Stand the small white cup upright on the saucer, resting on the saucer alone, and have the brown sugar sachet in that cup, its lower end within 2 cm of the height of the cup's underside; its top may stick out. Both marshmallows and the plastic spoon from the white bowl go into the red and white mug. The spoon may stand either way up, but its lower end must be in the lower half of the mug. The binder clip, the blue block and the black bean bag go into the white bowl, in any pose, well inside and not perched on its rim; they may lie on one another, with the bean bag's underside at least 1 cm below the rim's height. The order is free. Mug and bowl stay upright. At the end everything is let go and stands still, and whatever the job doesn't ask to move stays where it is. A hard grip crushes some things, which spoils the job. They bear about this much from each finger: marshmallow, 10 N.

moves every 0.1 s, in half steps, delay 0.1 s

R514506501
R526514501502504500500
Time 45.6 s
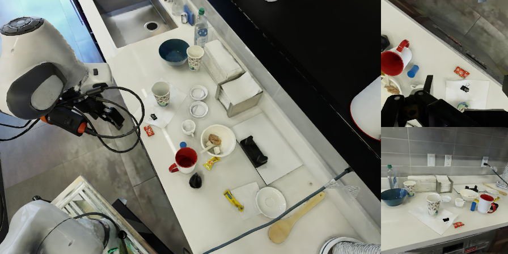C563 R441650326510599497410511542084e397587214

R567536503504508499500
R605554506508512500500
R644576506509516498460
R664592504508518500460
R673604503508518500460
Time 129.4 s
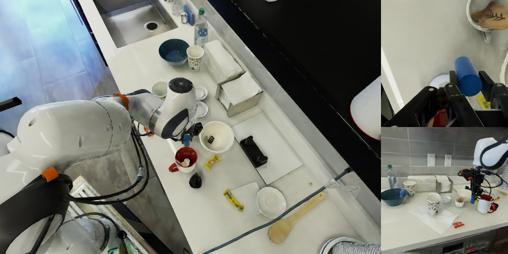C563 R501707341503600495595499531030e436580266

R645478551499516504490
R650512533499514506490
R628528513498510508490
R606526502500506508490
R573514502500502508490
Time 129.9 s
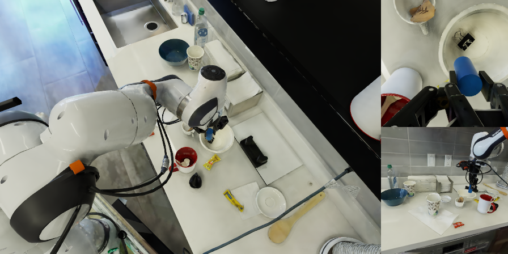C563 R525702344504600495598497521030e444584272

R546502507500500508490
R522494514503498507490
R508494520503498507490
R500494520503496507490
R499496518503496507490
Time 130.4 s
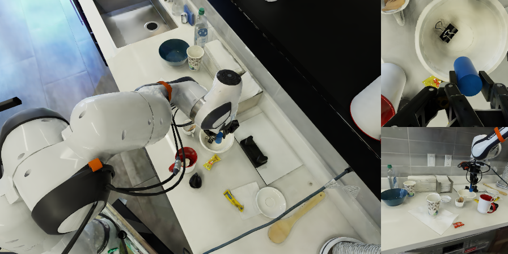C563 R533704342503600494598498518030e449587275

R499498518503496507490
R499498518503496507490
R501498516
R502500513
R500500508
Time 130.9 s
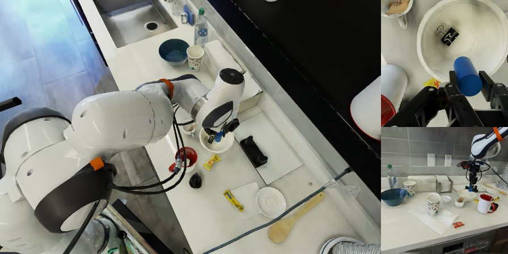C563 R533703344501600495598500520030e450587275

hold
hold
hold
hold
hold
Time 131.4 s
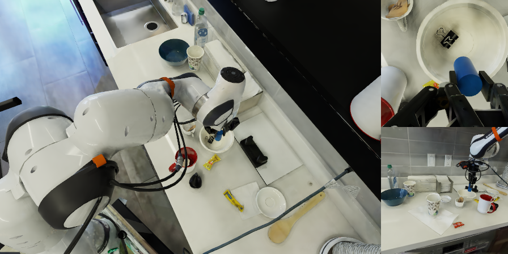C563 R533703345500600495598501520030e450588276

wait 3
R505514495500506500490
R510530492500512500490
R512554492500512498490
R511574494500510498490
R510580500503506496490
R508576502503504496490
R509560496503504496490
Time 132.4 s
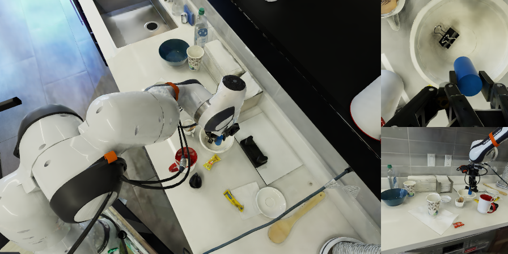C563 R534712343499600494599502517030e453590279

R512544490503504496490
R516524483505504495490
R517514477505504495490
R515508474505502497490
R513504474
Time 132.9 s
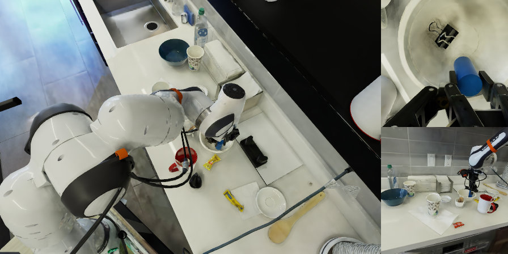C563 R535718340499600493599502516030e455592281

R507502483
R504502491505500497490
R501502496505500497490
R498502498505498497490
R498502498505498497490
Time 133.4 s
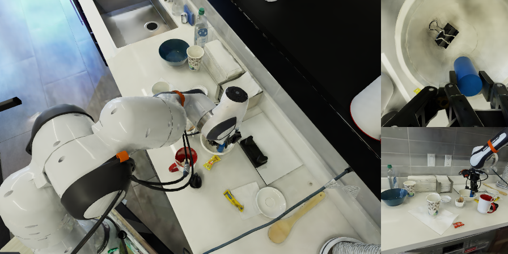C563 R537719338499600493599502515030e456592280

R498502498505498497490
hold
R498498498
R496494497
R498494500
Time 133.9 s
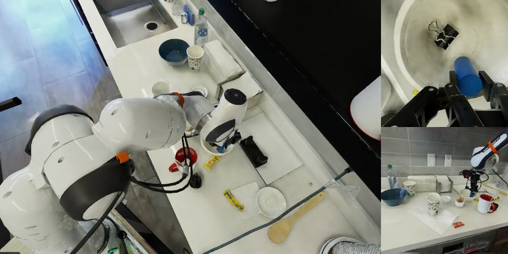C563 R537720337500600494599501516030e455592280

R498496502
hold
hold
hold
hold
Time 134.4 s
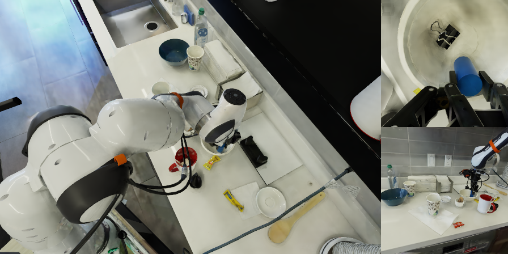C563 R536719338500600495599500516030e455591279

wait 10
R499504506
R498504512
R494506519
R493508523
R496508522
R500510518
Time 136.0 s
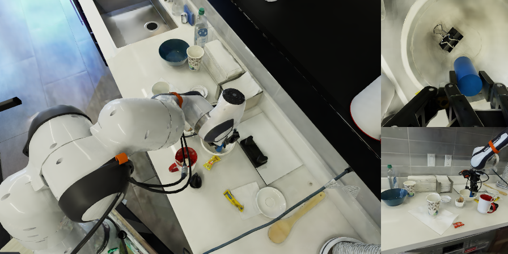C563 R535720339500600495599501517030e455592279

R504508513
R504504511
R504502511
R504500511
R504498511
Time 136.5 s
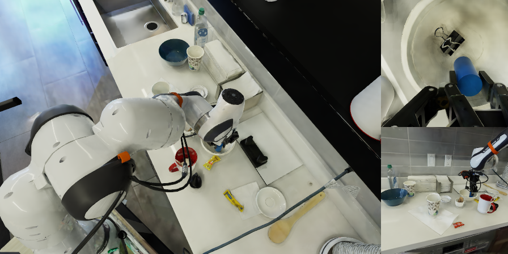C563 R535721339499600495598501517030e456592280

R504498511
R502500511500504498514
R501500506500502498513
R502502502500502498513
R502500498500500500507
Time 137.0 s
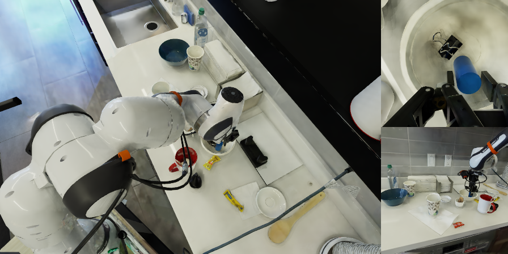C563 R535721341500600496599500516040e456592280

R503500496
R503500496
hold
hold
hold
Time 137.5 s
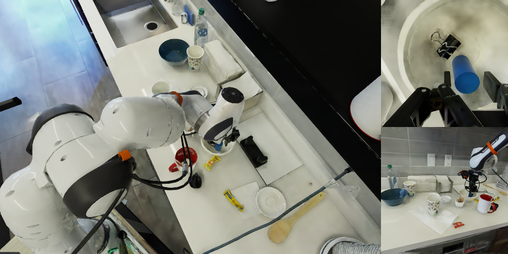C563 R535721341501600495599500515043e456592281

hold
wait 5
R498484500
R498470500
R491436502498498500500
R481406504496496499500
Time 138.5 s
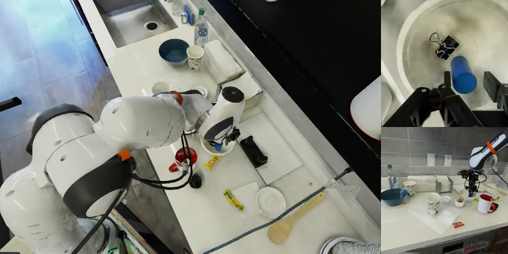C563 R536720341501600496599500516043e455592280

R445408522489470492540
R413424538483446484540
R373454557473430481538
R342478569469424482529
R343494565469426482520
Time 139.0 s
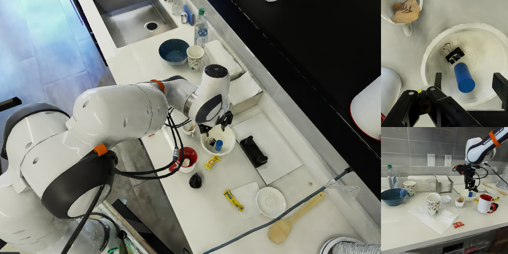C563 R526708351510599490591495540068e448588280

R359498554471430482511
R396498533474444485500
R423498518476454487500
R455494503482466490500
R474496497485476493500
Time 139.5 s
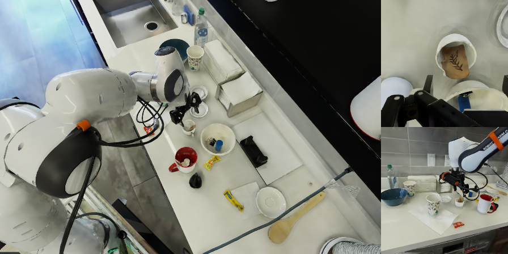C563 R502709364524595481568498573084e440587283

R489496492489484494500
R496496487493492495500
R500496488495494495500
R500496488494496497500
R498496487496496497500
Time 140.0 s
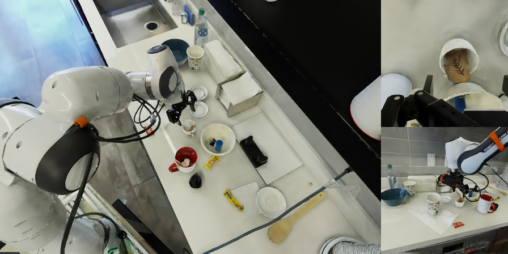C563 R500709365526594479562500578084e438587284

R498496487
R498496491
R498496491
R499496494
R501494494
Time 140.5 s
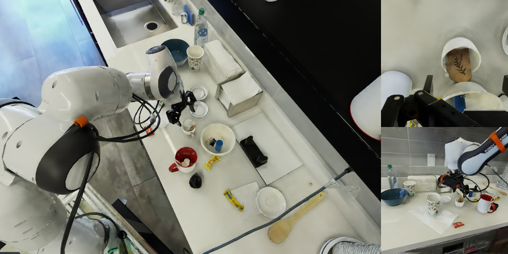C563 R499709364528594478560501580084e438587284

R501494494
R499494496
R498496498
hold
hold
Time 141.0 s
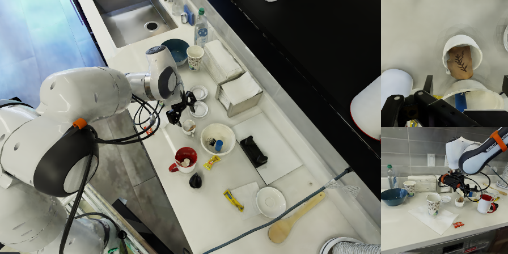C563 R500708363528594478561500580084e438587283

hold
hold
hold
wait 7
R504514501498500498500
R509526498497500495500
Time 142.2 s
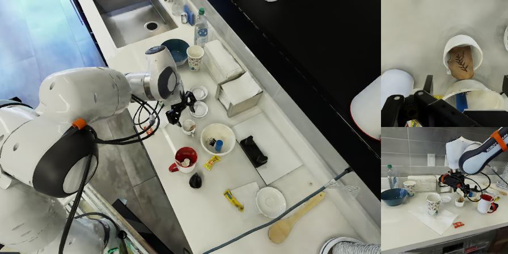C563 R499708363528594478561500579084e438587283

R511546496495500495500
R515562497495498495500
R515572499
R516574501
R516566501
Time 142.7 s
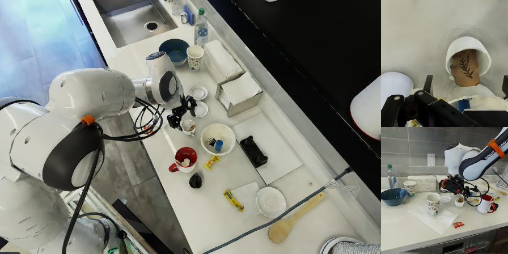C563 R501716361531592475561501579084e440589286

R516556503
R516544503
R513534505
R511526506
R511522506
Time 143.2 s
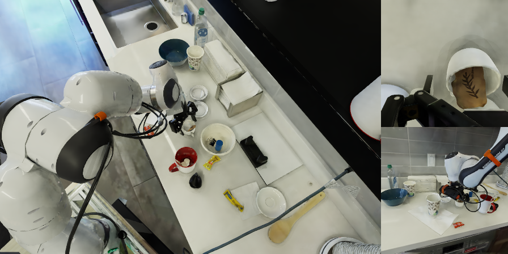C563 R502724360531592474561502579084e442592290

R509518506
R509514506
R509510506
R509510506
R509508506
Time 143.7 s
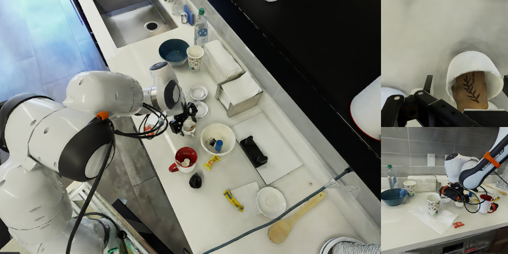C563 R502725360531592475561502579084e443593291

R507508503
R504506503
R502504502
hold
hold
